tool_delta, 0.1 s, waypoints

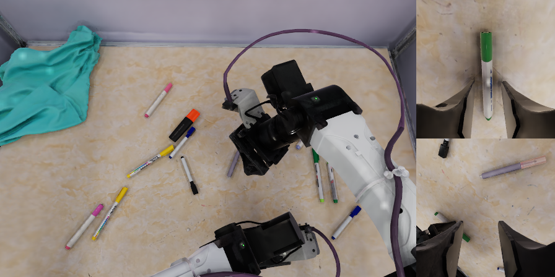R 95 620 184, -46 89 3, 62 30 73, 48. L 103 728 10, 40 91 7, 16 0 -99, 32. Camera 747, 0 93 36, 100 1 0

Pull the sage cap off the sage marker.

R500500500499500500500 L492500504500499501501
